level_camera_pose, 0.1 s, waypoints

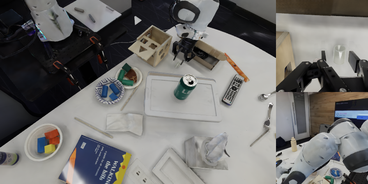R 242 693 555, -18 97 -16, 77 4 -64, 45. Camera 728, 1 89 45, 100 -1 0
R560673389482597484577504436045

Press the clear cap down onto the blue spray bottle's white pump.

R562678387485597483579501439045
